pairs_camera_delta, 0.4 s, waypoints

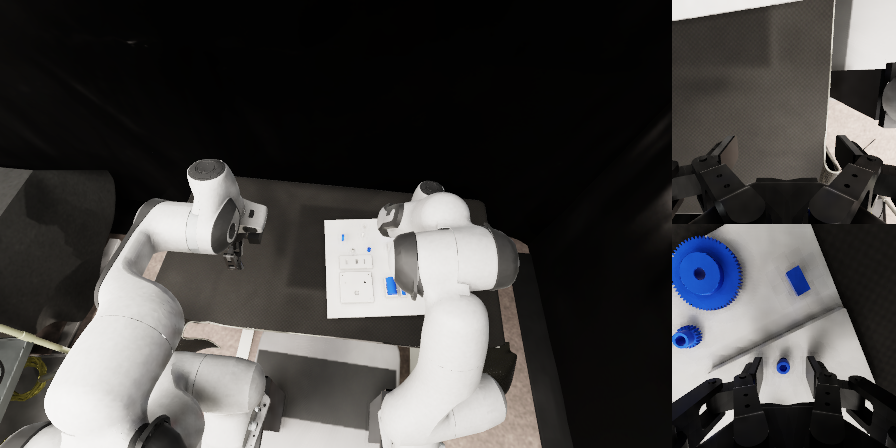R 267 73 1270, -1 53 85, 92 34 -20, 40. L -247 73 938, -1 54 84, -9 84 -54, 85. Camera 1156, 2 -53 -85

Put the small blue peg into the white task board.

R: position x=+0 y=-3 z=+0 rotation rx=+0.1 ry=-0.3 rz=+0.2 grip=+1
